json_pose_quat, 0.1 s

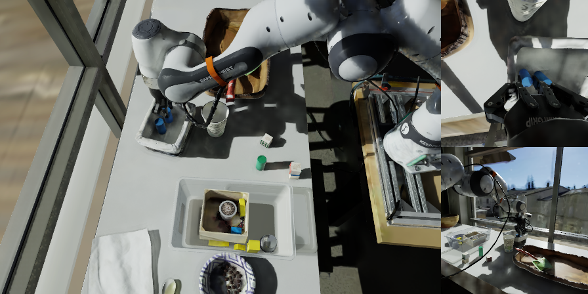R 782 -67 69, 2 -1 -100, 20 98 0, 33. Camera 560 485 904, 3 -46 -89, -100 -7 0
{"arm": {"position": [0.782, -0.067, 0.069], "rotation": [0.012, 0.102, 0.995, -0.004], "gripper": 0.033}}

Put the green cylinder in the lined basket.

{"arm": {"position": [0.782, -0.066, 0.073], "rotation": [0.012, 0.102, 0.995, 0.000], "gripper": 0.044}}
